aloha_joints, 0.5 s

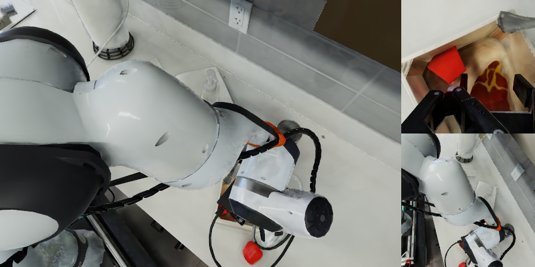R joints 0 25 -30 -128 43 129 17, 443 -186 40, 0 39 -92, 99 15 7, 56. Camera 242 -236 820, 29 33 -90, 75 -66 0
[-0.008, 0.435, -0.519, -2.238, 0.753, 2.256, 0.294, 0.66]

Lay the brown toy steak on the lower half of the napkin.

[-0.038, 0.479, -0.491, -2.228, 0.830, 2.267, 0.222, 0.65]
